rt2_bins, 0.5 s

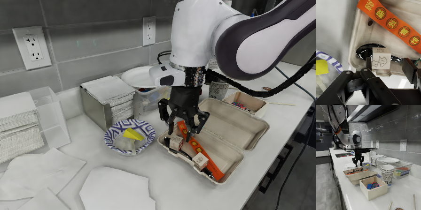R 561 144 68, -1 1 -100, -100 -2 1, 52. Camera 405 528 422, 44 -72 -53, -84 -54 4

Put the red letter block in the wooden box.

0 128 128 119 128 128 128 103
